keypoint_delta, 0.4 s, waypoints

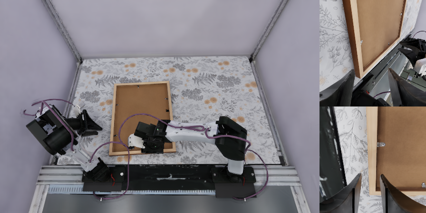R -34 899 269, -27 96 -2, -5 0 100, 30. L -323 866 357, 77 56 30, 58 -82 3, 54. Camera 959, -2 87 49, 100 2 0

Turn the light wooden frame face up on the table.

R503511503508501495506502504 L504500503503495501498503501
